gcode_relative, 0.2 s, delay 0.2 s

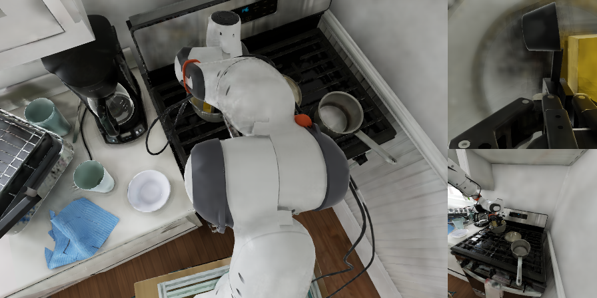R 635 -85 65, -5 8 -100, 36 93 5, 7. Camera 152 30 894, 33 -11 -94, -24 -97 2

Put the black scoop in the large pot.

G91 G1 X0.0 Y-0.3 Z0.3 A-0.2 B0.1 C0.0 S19.5
